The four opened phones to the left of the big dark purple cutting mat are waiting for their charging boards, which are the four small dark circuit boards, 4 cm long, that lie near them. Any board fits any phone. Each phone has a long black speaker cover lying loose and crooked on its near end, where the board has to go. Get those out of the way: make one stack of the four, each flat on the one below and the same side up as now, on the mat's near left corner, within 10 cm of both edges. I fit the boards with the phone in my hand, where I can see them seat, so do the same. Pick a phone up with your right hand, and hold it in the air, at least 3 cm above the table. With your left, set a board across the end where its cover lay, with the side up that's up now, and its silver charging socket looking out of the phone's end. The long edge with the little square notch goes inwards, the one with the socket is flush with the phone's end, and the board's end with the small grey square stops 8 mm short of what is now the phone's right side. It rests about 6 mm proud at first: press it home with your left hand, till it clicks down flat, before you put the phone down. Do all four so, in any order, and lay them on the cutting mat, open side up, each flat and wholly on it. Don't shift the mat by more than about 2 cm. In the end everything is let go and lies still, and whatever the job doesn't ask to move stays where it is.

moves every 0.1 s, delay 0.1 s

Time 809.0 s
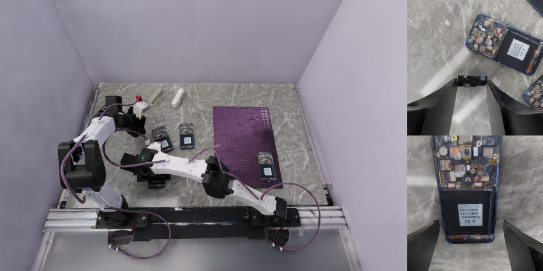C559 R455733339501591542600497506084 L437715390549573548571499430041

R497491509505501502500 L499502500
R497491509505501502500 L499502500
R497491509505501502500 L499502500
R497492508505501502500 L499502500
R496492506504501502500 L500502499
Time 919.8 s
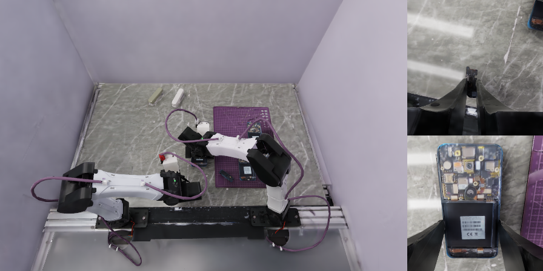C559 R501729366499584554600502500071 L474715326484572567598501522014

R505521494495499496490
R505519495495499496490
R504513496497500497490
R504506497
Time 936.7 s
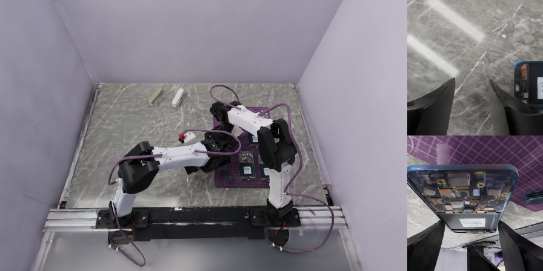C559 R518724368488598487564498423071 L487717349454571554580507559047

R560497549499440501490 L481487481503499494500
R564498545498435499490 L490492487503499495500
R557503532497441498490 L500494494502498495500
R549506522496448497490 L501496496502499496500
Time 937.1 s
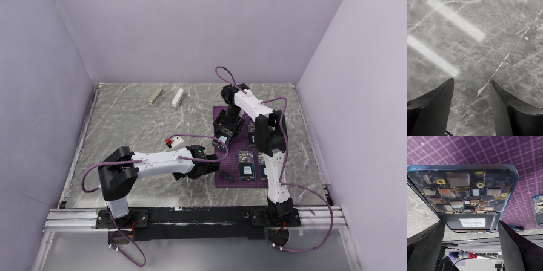C559 R532725387491598485592503460071 L479714343456571555581505559049

R533511508495463497490 L503494498502499496500
R521515503495476497490 L503493498502499496500
R513515500496486497490 L503492498502499496500
R509514502498492498490 L503492498502499496500
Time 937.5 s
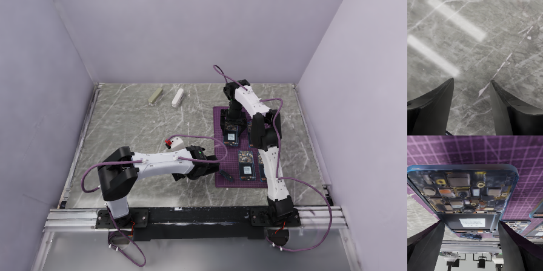C559 R540730391497598480600501493071 L479714343456571555581505559049

R506509504500495498490 L503493498502499496500
R505505505501497499490 L502495499
R505504506 L501497499
R504503506
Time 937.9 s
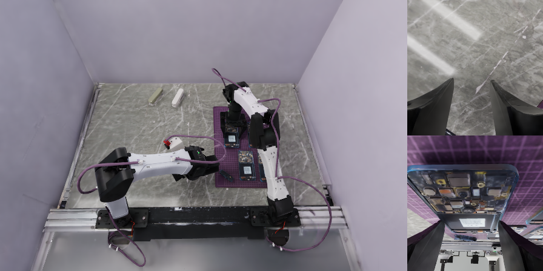C559 R541732391499597478600501497071 L480713342458572556580500560049

R504503505
R504503505
R504502505
R504502505
R504501505
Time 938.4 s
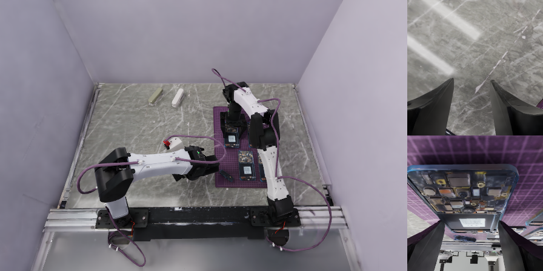C559 R541733391499598478600501497071 L480712342458572556580500560049

R503501505
R503500503
R502499502
hold
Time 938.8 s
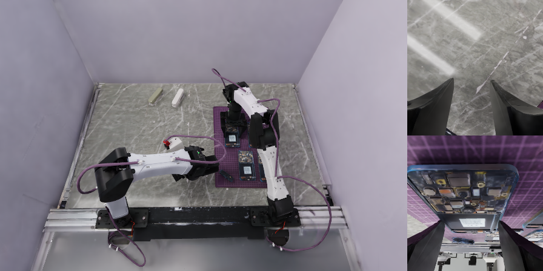C559 R542733392500598479600500498071 L480712342458572555580501560049

hold
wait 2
R500500499
R502501499
R502503499
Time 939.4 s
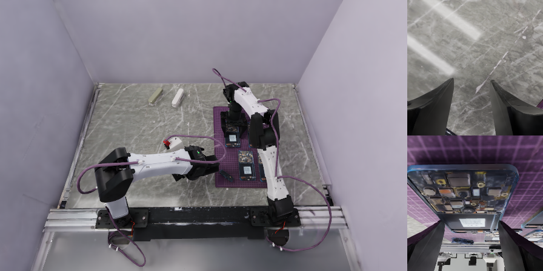C559 R542733392500598479600500498071 L480712342458572556580500560049

R502505499
R502506498
R502506496
R502506495
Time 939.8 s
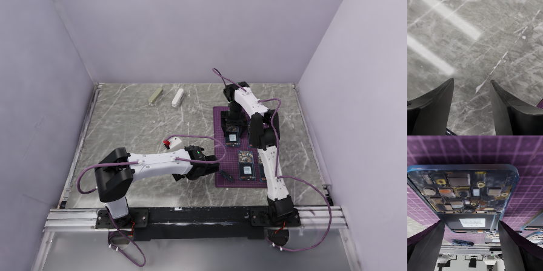C559 R542734393499598480600500498071 L480712342458572556580500560049

R502504495
R502503496
R502502496
R502502495499500499514
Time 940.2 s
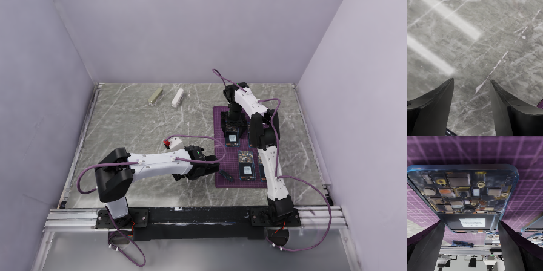C559 R542735393500598480600500498071 L480712342458572556580500560049

R502502496499500499514
R501500497500500500513
R502500497
R502500497
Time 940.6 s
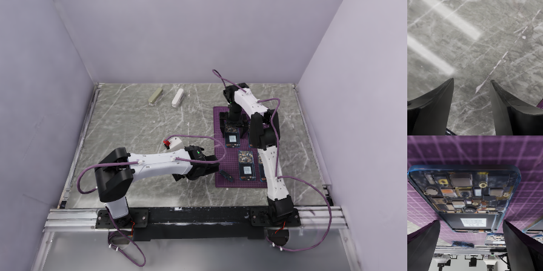C559 R542735393499598480600501498083 L480712342458572556580500560049

R502500497
R502500497
R503498497
R503496496
R505485491
R506473487
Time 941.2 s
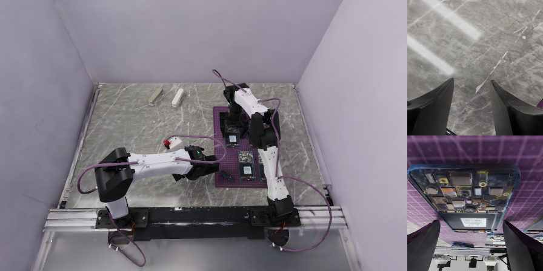C559 R542735393499598480600501498084 L480712342458572556580500560049

R508458481
R508444480
R507444483
R506450486
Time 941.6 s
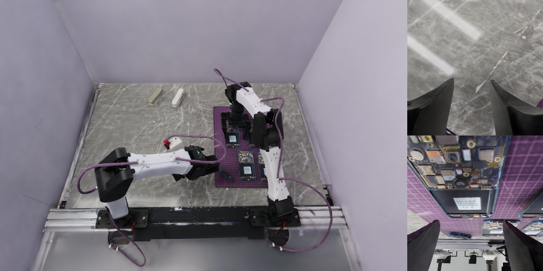C559 R544728388500598479600500498084 L480712342458572556580500560049

R504468489
R503482492
R502489495
R501490497
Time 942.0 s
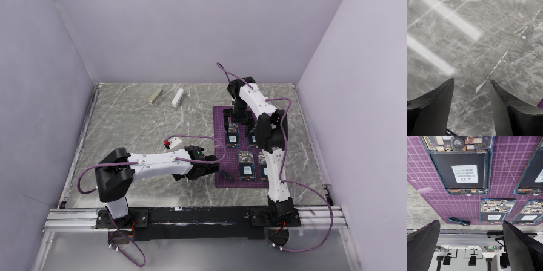C559 R545720386500598479600500498084 L480712342458572556580500560049

R501490498
R501490498
R500490498
R500491500
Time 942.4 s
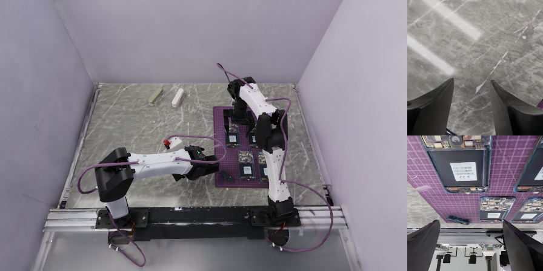C559 R545720385500598478600499498084 L480712342458572556580500560049

R500492501
R499494502
R499496502
R499499503
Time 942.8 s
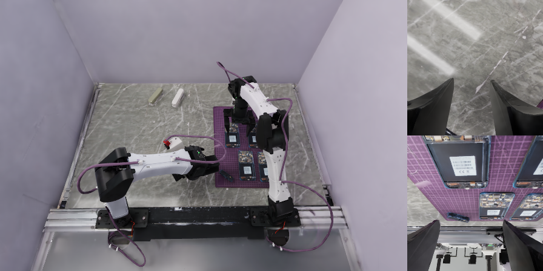C559 R545718385500598479600500498084 L480712342458572556580500560049

R499500502
R499501502
hold
hold
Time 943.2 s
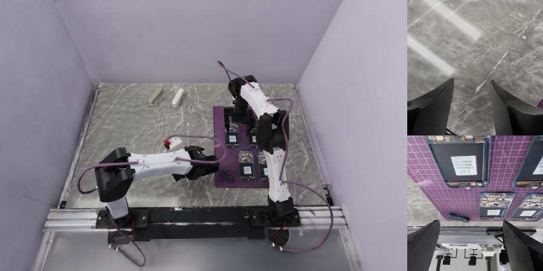C559 R545717385500598480600500498084 L480712342458572556580500560049

hold
hold
hold
hold
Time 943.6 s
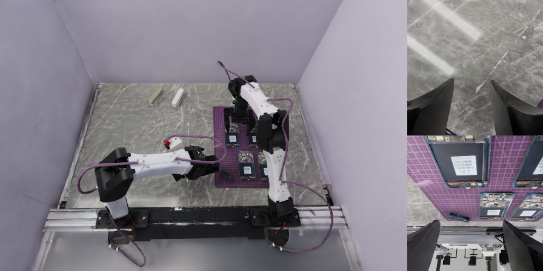C559 R545717385500598480600500498084 L480712342458572556580500560049

hold
hold
hold
hold
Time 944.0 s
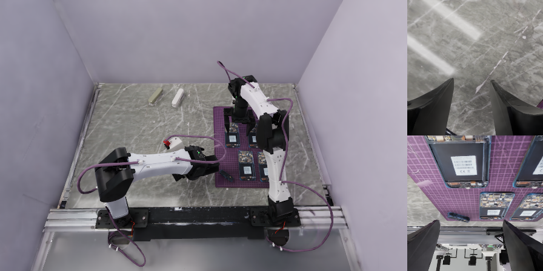C559 R545717385500598480600500498084 L480712342458572556580500560049

hold
hold
hold
hold
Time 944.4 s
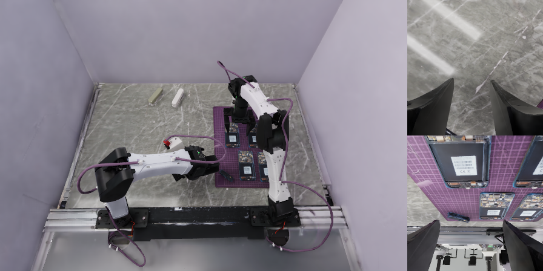C559 R545717385500598480600500498084 L480712342458572556580500560049

done
